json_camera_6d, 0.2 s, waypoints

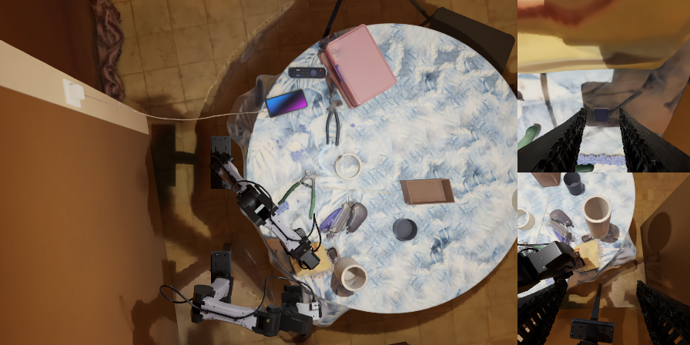R 148 442 1703, 47 -6 88, 9 100 2, 94. L 137 263 1985, -1 -1 100, -87 50 -1, 45. Camera 1992, 3 1 -100
{"right": {"position": [0.148, 0.442, 1.703], "rotation": [0.879, -0.070, -0.471, 0.092, 0.995, 0.023], "gripper": 0.094}, "left": {"position": [0.137, 0.263, 1.985], "rotation": [0.496, 0.868, 0.018, -0.868, 0.496, -0.005], "gripper": 0.045}}

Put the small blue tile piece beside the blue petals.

{"right": {"position": [0.148, 0.442, 1.703], "rotation": [0.879, -0.070, -0.471, 0.092, 0.996, 0.023], "gripper": 0.094}, "left": {"position": [0.139, 0.265, 1.992], "rotation": [0.495, 0.868, 0.026, -0.868, 0.496, -0.012], "gripper": 0.045}}
